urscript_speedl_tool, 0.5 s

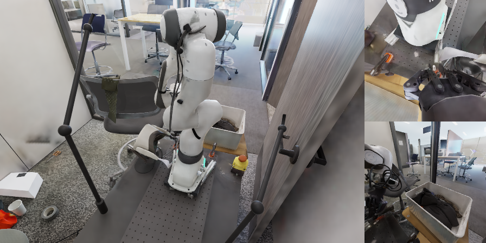R -15 751 767, 4 88 -48, -100 1 -6, 30. Camera 926, 0 61 79, 100 -1 0

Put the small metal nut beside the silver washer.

speedl(in_tool([0.000, 0.000, 0.001, 0.00, 0.00, 0.00]), a=5)
rq_move(170)
